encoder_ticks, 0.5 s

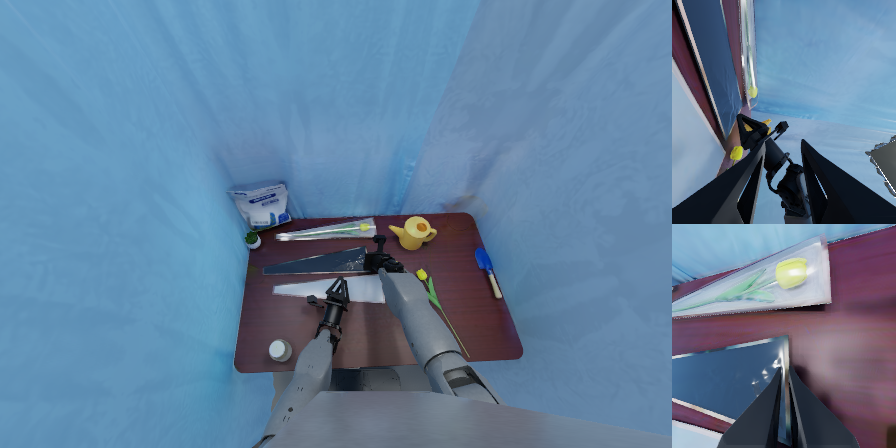R joints -5 1 12 56 -16 -21 3, 580 -67 21, 61 28 -74, 10 -95 -28, 9. L joints -13 0 -16 -61 96 7 47, 445 41 109, 96 -27 9, -3 23 97, 42. Torso joints -59. Base. Head 0 60. Camera 161 59 982, 51 0 -86, 0 -100 -1
1986,2057,2181,2682,1866,1809,2087,9,1897,2050,1861,1356,3138,2124,2586,42,-59,0,0,2048,2048,2727

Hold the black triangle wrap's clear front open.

1992,2056,2214,2692,1825,1814,2056,4,1897,2050,1861,1356,3138,2124,2586,42,-59,0,0,2048,2048,2727
